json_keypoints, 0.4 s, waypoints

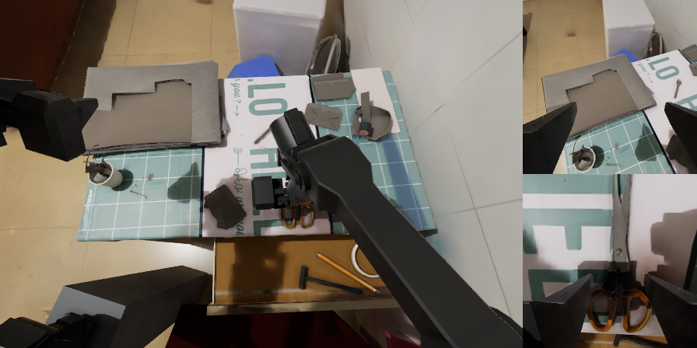R 372 -35 21, 8 3 -100, 33 -94 0, 49. L 353 306 272, 75 0 -66, -2 -100 -2, 86. Camera 242 5 519, 30 9 -95, 26 -96 0
{"right": {"points": [361.9, -39.2, 140.3, 360.0, -2.7, 20.8, 383.2, -68.2, 20.6]}, "left": {"points": [262.9, 306.0, 351.2, 352.5, 253.1, 271.4, 354.4, 359.0, 273.6]}}

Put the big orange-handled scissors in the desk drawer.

{"right": {"points": [362.3, -39.3, 132.4, 360.7, -3.7, 12.9, 383.1, -67.6, 12.8]}, "left": {"points": [262.9, 305.9, 351.4, 352.5, 252.8, 271.6, 354.5, 358.8, 273.7]}}
